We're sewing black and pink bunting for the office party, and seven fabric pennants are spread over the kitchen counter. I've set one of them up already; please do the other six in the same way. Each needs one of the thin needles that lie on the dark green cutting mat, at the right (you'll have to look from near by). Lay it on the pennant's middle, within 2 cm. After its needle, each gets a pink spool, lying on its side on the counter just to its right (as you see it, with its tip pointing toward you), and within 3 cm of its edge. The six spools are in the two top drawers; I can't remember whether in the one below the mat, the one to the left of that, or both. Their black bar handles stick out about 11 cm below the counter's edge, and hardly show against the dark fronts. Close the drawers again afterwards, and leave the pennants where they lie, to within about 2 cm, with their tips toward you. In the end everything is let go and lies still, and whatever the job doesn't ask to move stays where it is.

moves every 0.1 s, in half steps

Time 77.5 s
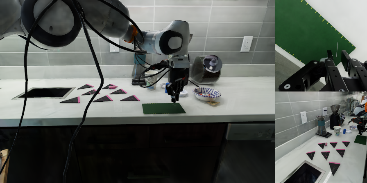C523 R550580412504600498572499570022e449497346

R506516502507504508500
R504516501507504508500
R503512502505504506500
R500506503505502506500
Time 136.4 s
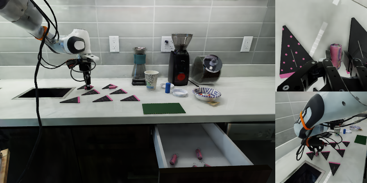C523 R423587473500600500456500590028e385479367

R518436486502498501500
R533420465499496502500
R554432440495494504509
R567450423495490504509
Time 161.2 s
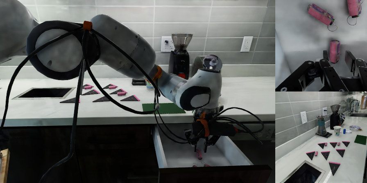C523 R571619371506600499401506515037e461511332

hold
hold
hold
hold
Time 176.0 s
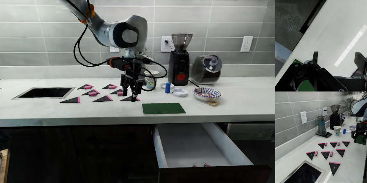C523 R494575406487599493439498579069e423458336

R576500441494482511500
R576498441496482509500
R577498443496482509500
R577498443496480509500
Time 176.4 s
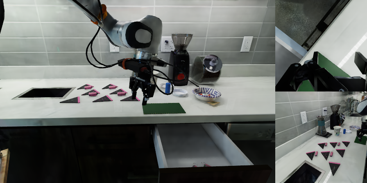C523 R506576398484598491433496574069e429462336

R578498441494480511500
R580498439493480510500
R582498439493480510500
R582498439494480508500
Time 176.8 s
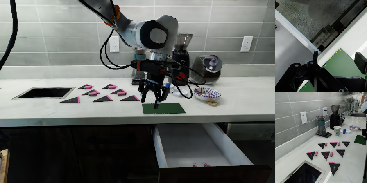C523 R516576391481598489428494569069e435466336

R584498437492480507500
R583502435492480507500
R583506432492480507500
R579514429492480507500
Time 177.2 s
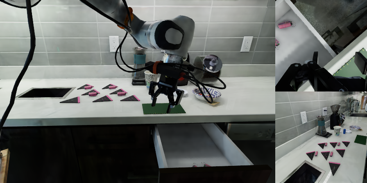C523 R528576381478597486422491562069e443473335

R576522427491480508500
R569532427491480508500
R565540426492480507500
R557548426492480507500
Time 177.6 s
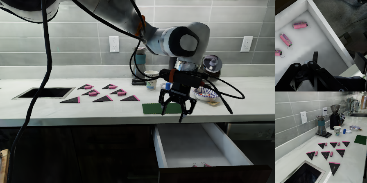C523 R537582372477596483417489555069e449481334

R553550425492480507500
R549550424492482507500
R549550424492482507500
R542556426492482507500
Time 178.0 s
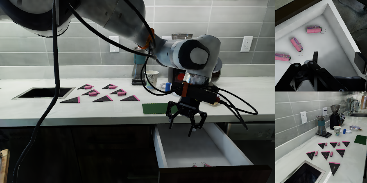C523 R543590363475595480413488548069e454488332

R538560429494480508500
R528568436492484507500
R520574443494486505500
R510572453495490504500
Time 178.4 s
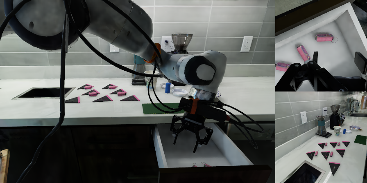C523 R546603354473593476410485542069e459497331

R507566463497494500500
R505554469
R505532476
R502524477
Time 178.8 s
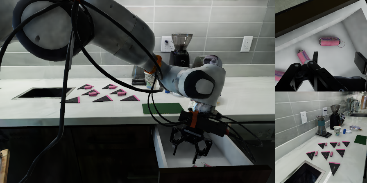C523 R546612351473593475410485541069e460501331

R501518478
R498518479
R497520478
R497518478
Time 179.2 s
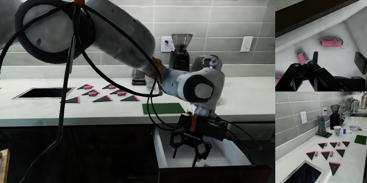C523 R546615351473593475410485541069e460503331

R497518478
R495516479
R495516479
R495510479
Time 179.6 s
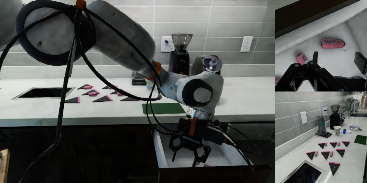C523 R545618350473593475410485541069e461503331

R497504480
R499498482
R499496484
R499496484
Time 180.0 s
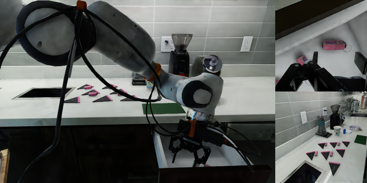C523 R545619349474593474410486540069e461504330

R497496488
R495494494
R494492498
R494490501
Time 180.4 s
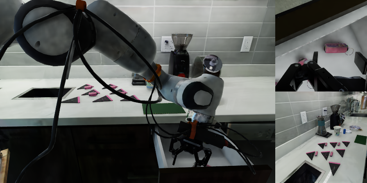C523 R545619348474593474409486540069e461503329

R496492502
R497496500
hold
hold
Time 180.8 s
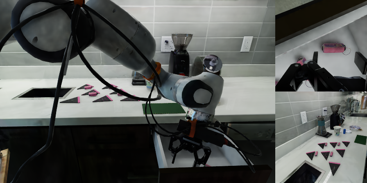C523 R545618348474593474409485540069e461501329

hold
hold
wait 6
R496522495
R493544490
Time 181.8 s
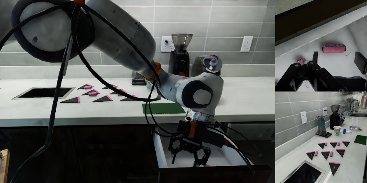C523 R545619348474593474409485540069e461502329

R490548487
R490546490
R495530494
R498516499
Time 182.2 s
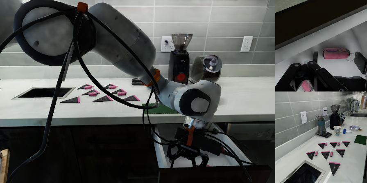C523 R543624346474593474409485540069e461503329

R500508500
R502504501
R500504500
R500504500
R500504500
hold
R500502500500500500460
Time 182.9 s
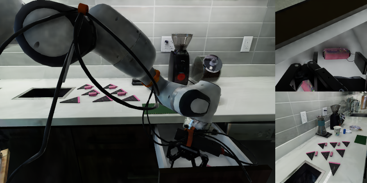C523 R543625346474593474409485540069e461503329

R502500501500500500460
R502500501500500500460
R502500501500500500460
R502500501500500500460
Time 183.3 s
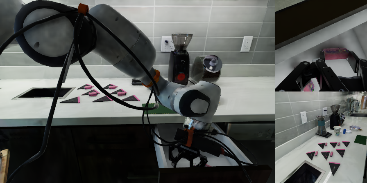C523 R543625346474593474409485540047e461503329

R502500501500500500460
R502500501500500500460
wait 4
R505482506
R512464511
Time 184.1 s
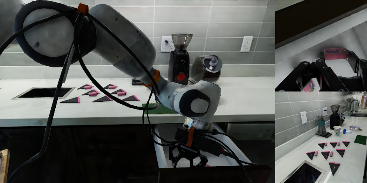C523 R544624346474593474409486540047e461503329

R521422523
R525384531
R515356543499498502490
R506342552502496501490
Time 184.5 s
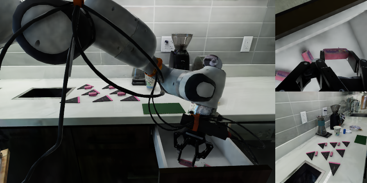C523 R548611351476594475409487539047e460501330

R481346563506492499490
R459354569508488496490
R437366568510484497490
R420374565510482497490
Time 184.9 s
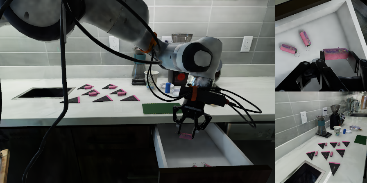C523 R548590364481596479406489533047e456490331

R413392557510482497490
R416406550510484497490
R416430547510486497490
R417446545508486496490
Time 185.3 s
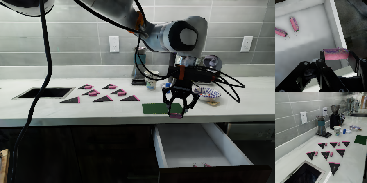C523 R539576375485597482404490526047e448477332

R417466548508486496490
R418478551507488498490
R416488553507488498490
R418494554508490496490
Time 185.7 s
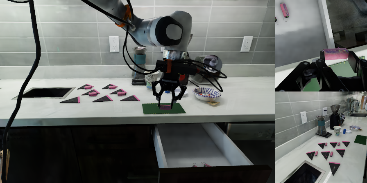C523 R531573385488598486402490518047e442471332

R420496555506492495490
R420496555508492493490
R420496555508494493490
R421496553508494493490
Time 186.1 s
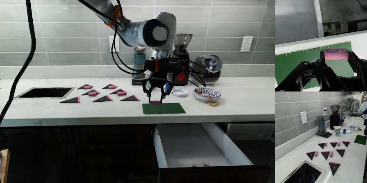C523 R522574397492599490401493511047e438467334

R422496552506494495490
R423496550506494495490
R425496551506494495490
R425496551508494493490
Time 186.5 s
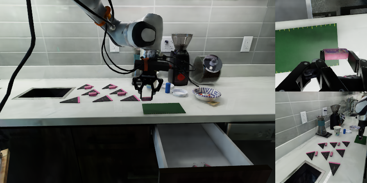C523 R512574409494600494400495505047e434465335

R425498551508494493490
R426498550508496493490
R445496527504498495490
R450502520504498495490
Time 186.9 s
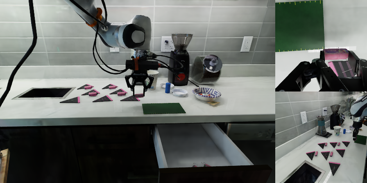C523 R504575419497600498400497500047e431464337

R457506518
R457508518504500495490
R463506510
R472514501
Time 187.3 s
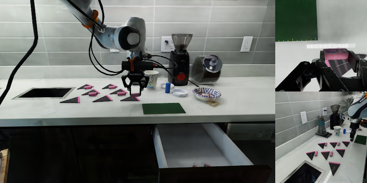C523 R500576423499600500400499498047e430464338

R479518492
R483522490
R486522489
R486524492
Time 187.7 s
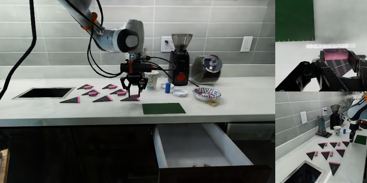C523 R499579424499600500400499498047e430464339

R486524495
R486524495
R486522495
R488516493
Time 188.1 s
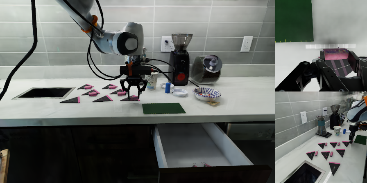C523 R498581424499600500400499498047e430465339

R490510493
R490506493
R490506493
R490504493
R490504493
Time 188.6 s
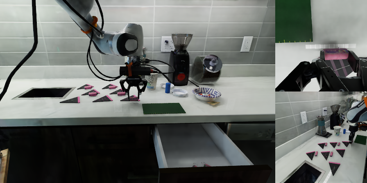C523 R498582424499600500400499498047e430465340

R492504491
R494502491
R497498490
R500494493
